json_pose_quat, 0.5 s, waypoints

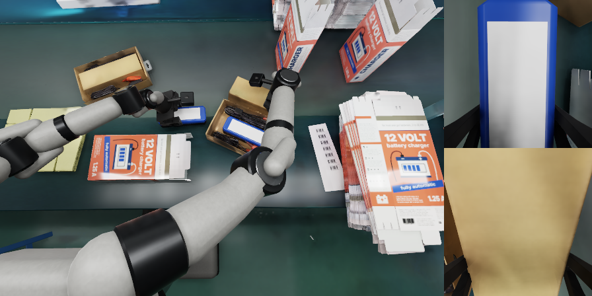R 503 -476 68, 0 0 -100, 90 -43 0, 80. L 457 -117 63, 2 -35 -93, -100 -8 1, 64. Camera 130 -278 788, 26 0 -96, -1 -100 -1
{"right": {"position": [0.503, -0.476, 0.068], "rotation": [0.000, 0.846, 0.533, -0.001], "gripper": 0.080}, "left": {"position": [0.457, -0.117, 0.063], "rotation": [0.127, 0.722, -0.667, 0.129], "gripper": 0.064}}

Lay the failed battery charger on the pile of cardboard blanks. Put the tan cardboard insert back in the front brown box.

{"right": {"position": [0.505, -0.480, 0.114], "rotation": [0.004, 0.848, 0.530, 0.000], "gripper": 0.070}, "left": {"position": [0.464, -0.106, 0.136], "rotation": [0.129, 0.720, -0.668, 0.139], "gripper": 0.052}}
